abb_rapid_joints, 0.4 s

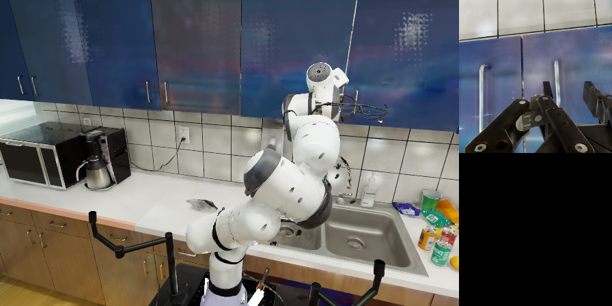R joints 41 -51 -51 -118 -48 144 12, 528 -283 856, 88 -15 -46, 18 98 3, 40. Camera -700 -216 1102, 89 26 -37, 28 -96 0
MoveAbsJ [40.9,-51.0,-50.6,-118.1,-47.6,144.1,12.0], vmax, fine, tool0;
g_MoveTo 39.8;

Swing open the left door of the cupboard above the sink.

MoveAbsJ [44.7,-47.5,-54.9,-114.8,-48.4,148.5,11.3], vmax, fine, tool0;
g_MoveTo 40.4;
